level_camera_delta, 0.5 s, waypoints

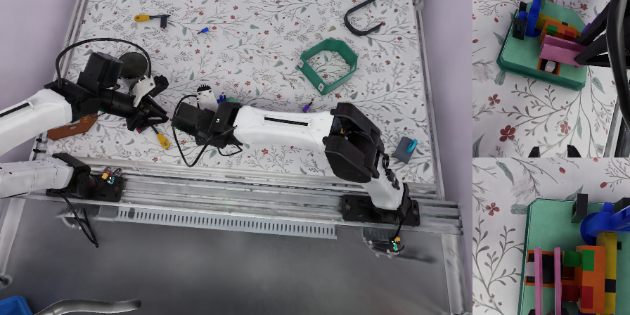R -64 793 348, -15 86 48, 97 2 26, 15. L -191 754 358, 73 68 6, 33 -28 -90, 18. Camera 854, 0 95 31, 100 -1 0

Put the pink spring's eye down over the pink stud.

R502515500500500497485 L500500500500500500499
